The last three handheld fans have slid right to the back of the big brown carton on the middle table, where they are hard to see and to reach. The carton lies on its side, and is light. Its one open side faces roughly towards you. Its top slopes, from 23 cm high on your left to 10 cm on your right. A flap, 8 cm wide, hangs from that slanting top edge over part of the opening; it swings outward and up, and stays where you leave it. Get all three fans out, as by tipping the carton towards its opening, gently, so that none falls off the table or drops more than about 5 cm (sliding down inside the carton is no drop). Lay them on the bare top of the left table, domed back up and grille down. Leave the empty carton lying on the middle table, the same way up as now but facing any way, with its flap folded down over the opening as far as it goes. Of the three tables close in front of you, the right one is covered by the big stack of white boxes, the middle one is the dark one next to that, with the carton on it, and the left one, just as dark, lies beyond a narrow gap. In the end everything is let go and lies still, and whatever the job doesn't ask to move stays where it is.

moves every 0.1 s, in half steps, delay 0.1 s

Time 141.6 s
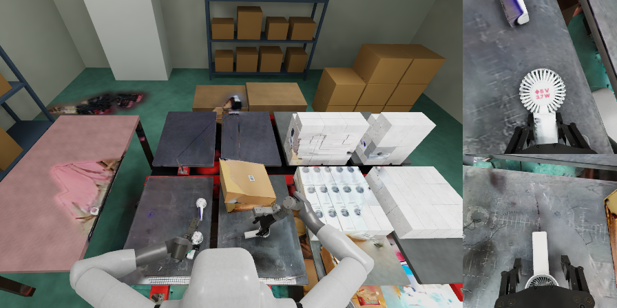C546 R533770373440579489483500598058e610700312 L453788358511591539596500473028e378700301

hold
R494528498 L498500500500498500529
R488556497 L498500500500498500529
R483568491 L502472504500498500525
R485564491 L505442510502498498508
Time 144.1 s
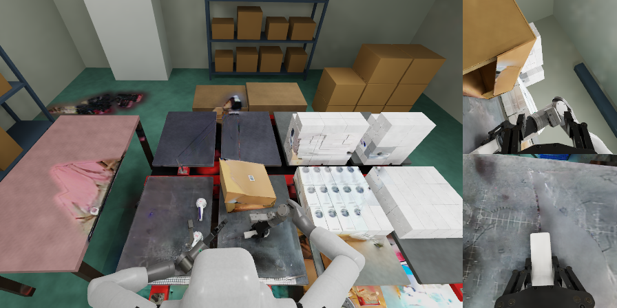C546 R529786373440579490482500598028e606705315 L495744373570477568503406465056e384724294

L498496504
L498496504
hold
hold
hold
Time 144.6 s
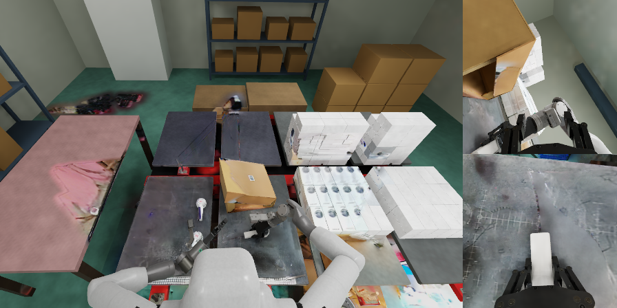C546 R529786373440579490482500598028e607704315 L495744373569477568503406465056e384724293

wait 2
R500470500
R500442500498502500490
R490422505493506509490
R483418509489510515490
R479428512478518522490
R473436512468524528490
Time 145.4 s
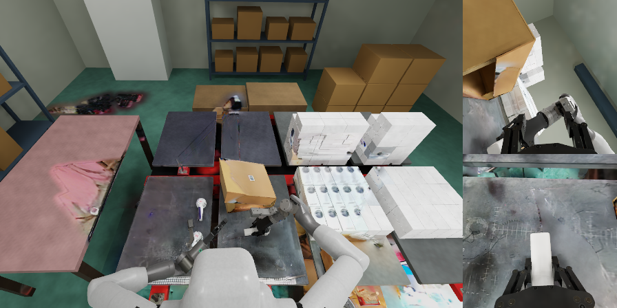C546 R527772372433572485490511599028e608702314 L495744373569477568503406465056e384724293

R469446512462528533490
R467452510460530535490
R467454512459530537490
R467454510457530537490
R467456510456530535490
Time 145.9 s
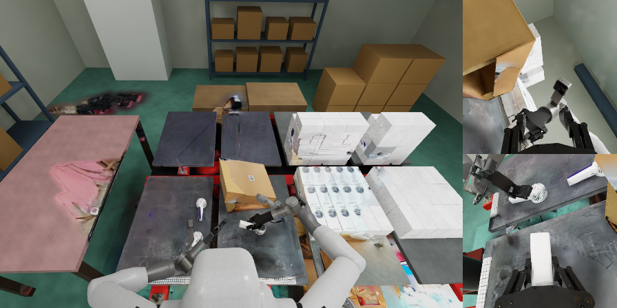C546 R520761374412545484506543590028e606706314 L495744373569477568503406465056e384724293

R467456510456530535490
R467454508459530537490
R466454506459530537490
R468454506457530537490
R468454506457530537490
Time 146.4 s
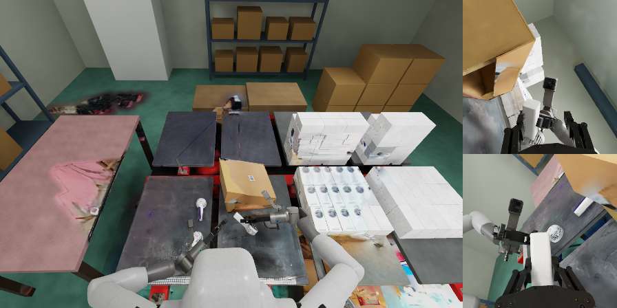C546 R511750378400508503508580560028e607714308 L495744373569477568503406465056e384724293

R470454504457530537490
R470452502457530537490
R482470499476516522490
R492486495496502506490
R500488502
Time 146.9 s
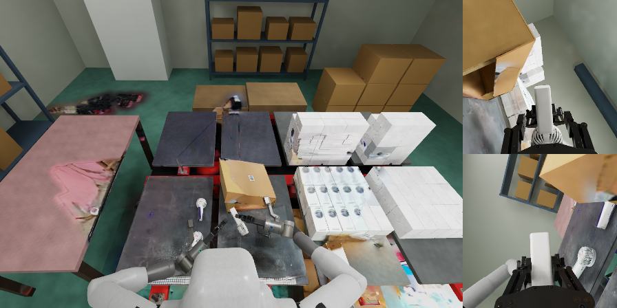C546 R506743378403490521498594535028e609719301 L495744373569477568503406465056e384724293

R500486504
R500486504
R500486504
R500490502
R500494502
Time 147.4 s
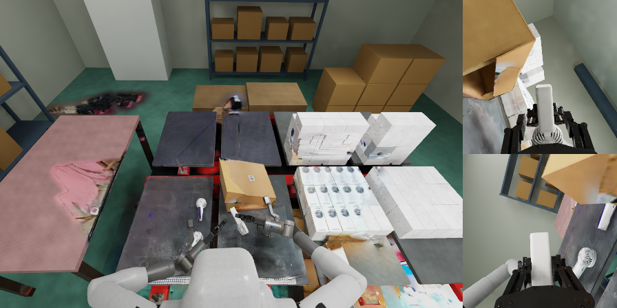C546 R506742378403490521498593535028e609719301 L495744373569477568503406465056e385724294

hold
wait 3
L517492519
L535484538
L541478543
L537480541
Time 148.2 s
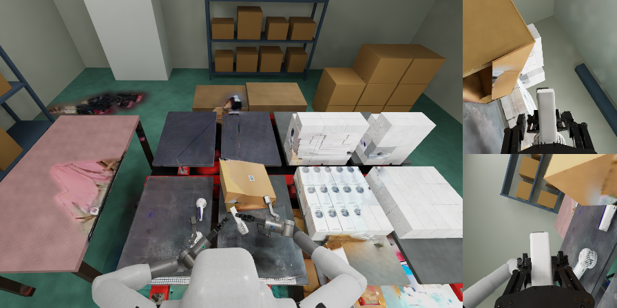C546 R506742379403489521498593536028e609719301 L500741379569477568503406465056e388726297

L531484534e527522516
L526486528e525522510
L513496515500500498460
L506502504500500498460
L502504498500500500460
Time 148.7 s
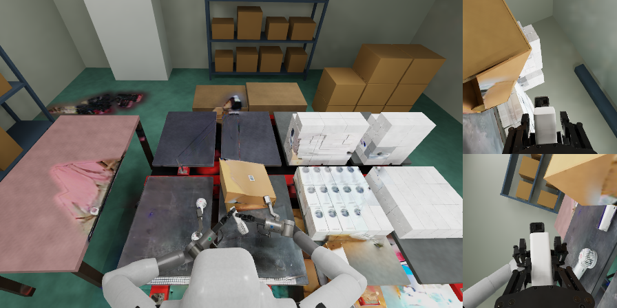C546 R506742379403489521498593536028e609719301 L505739384569476568503407464028e392729301

L502502498500502500473
L502502498500502500473
L502502498500500500473
hold
hold
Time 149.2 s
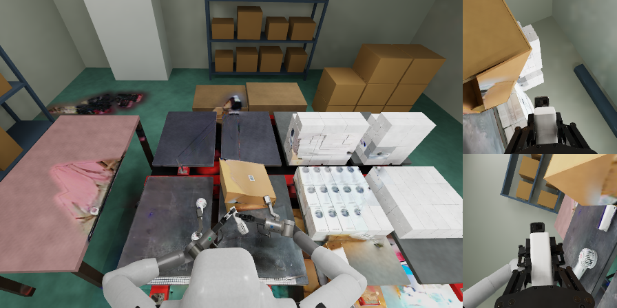C546 R506742379403489521498593536028e609719301 L505739384569476568503407464028e392729301

hold
hold
R500500500498500500523
R500500500498500500523
R500500500500500500520
R502504500500500500505
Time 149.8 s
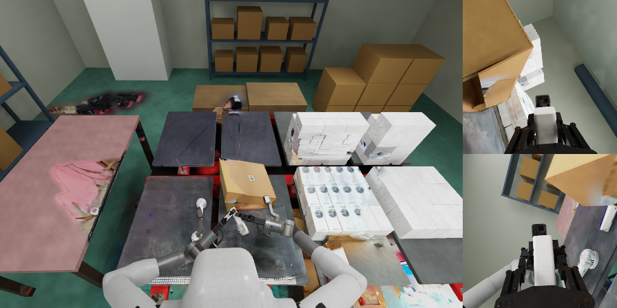C546 R506741379403489522497593535048e609719301 L505739384569476568503407464028e392730300

L498496502
hold
hold
R524500494
R547498488
R551482488 L477510488496502506490
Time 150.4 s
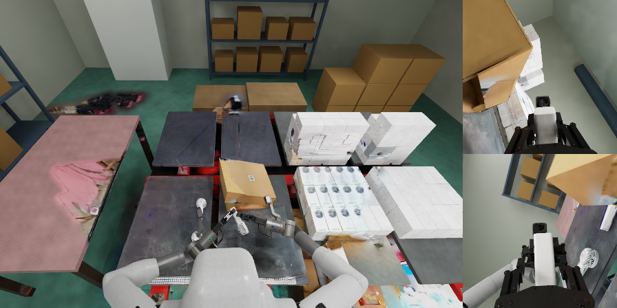C546 R510741378403489521497593536050e610717300 L505739384569476568503407464028e390728299

R541462489 L452520473495502512490
R522468494 L430534477488500527490
R508486499 L427540483483502537490
L415538496481504547490e440424454
L410540505478504554490e451424458
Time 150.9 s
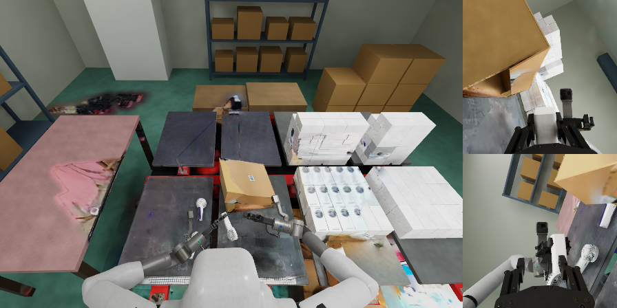C546 R515737376403489522497593536050e614713297 L490748379574504567527407476028e380716293

L405538513478504556490
L407536513478504558490
L405536513478504558490
L407532513478504558490
L405534515478504558490
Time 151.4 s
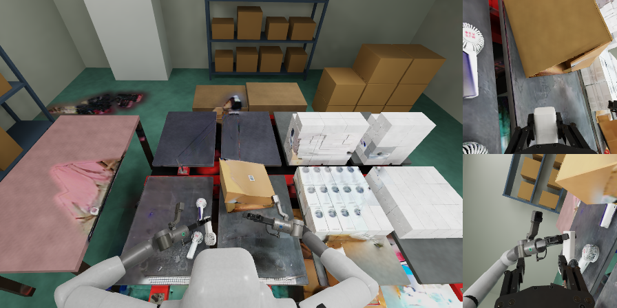C546 R515737376403489522497593535050e614713297 L469760380564551558567426492028e373703288

L407534517478504556490
L409536517478504556490
L413534514478504556490e521516547
L415538512478504556490e526522552
L421540512478504552490
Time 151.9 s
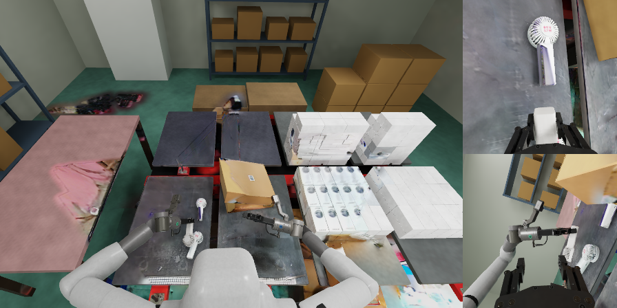C546 R515737376403489522497593535050e614713297 L442772383524589539597474500028e376702296

L435546511481504542490
L447548510486502533490
L466552502491502521490
L484550501495502512490
L494546498496500504490
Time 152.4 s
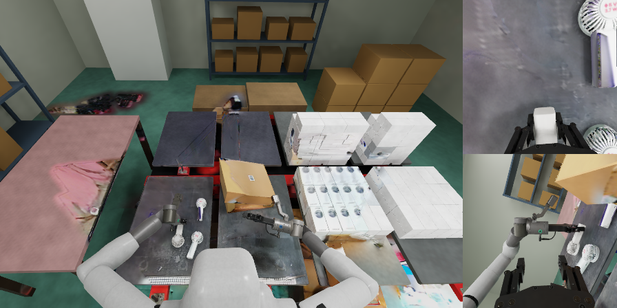C546 R515737376403489522497593535050e614713297 L431782385501596529600499500028e382705305

L498540496
L498524496
L500510496
hold
hold
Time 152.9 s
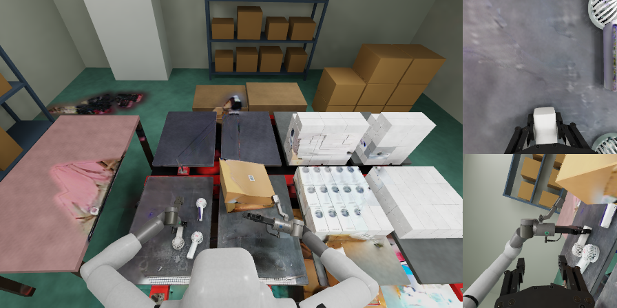C546 R515737376403489522497593535050e614713297 L431788384500596528600500500028e383707306

hold
L500502500500500500529
L500502500500500500529
L500502500500500500525
L500502500500500500508
hold
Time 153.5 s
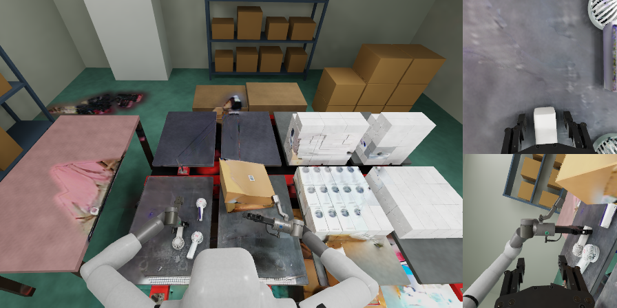C546 R515737376403489522497593535050e614713297 L431788384500596528600500500055e383707306

hold
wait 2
L500470502
L498440504
L497414510
L495408510
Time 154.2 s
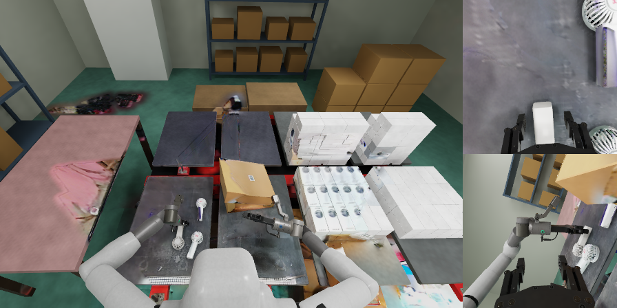C546 R515737376403489522497593535050e614713297 L431782384501596527600499500056e382705306

L497410510
L497412508
L496444506
L496476506e498480502
L496496500e498488502
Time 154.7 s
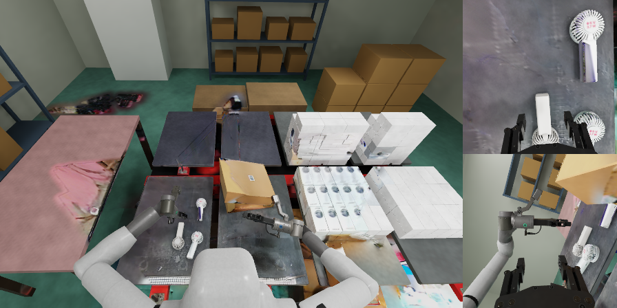C546 R515737376403489522497593535050e614713297 L431765385501596528600500500056e381699307

L496496500
L496498500
L498498500
hold
hold
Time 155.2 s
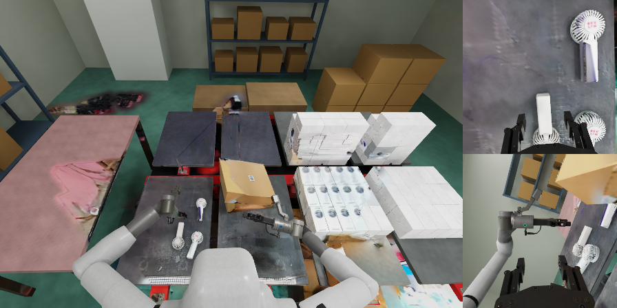C546 R515737376403489522497593535050e614713297 L431764385500596528600500500056e381698307

hold
hold
hold
hold
hold
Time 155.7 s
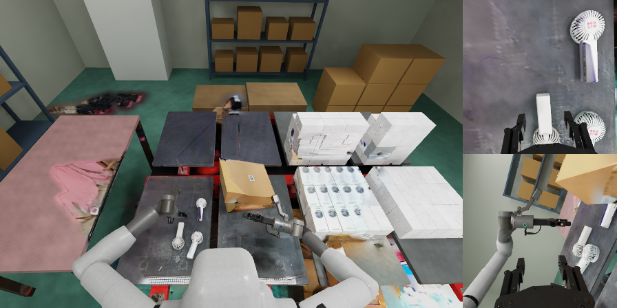C546 R515737376403489522497593535050e614713297 L431764385500596528600500500056e381698306

hold
hold
hold
hold
hold
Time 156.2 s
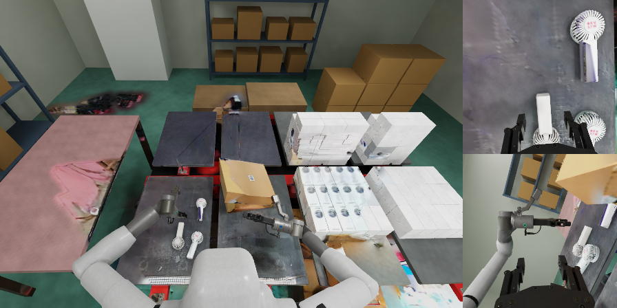C546 R515737376403489522497593535050e614713297 L431764385500596528600500500056e381698306

done
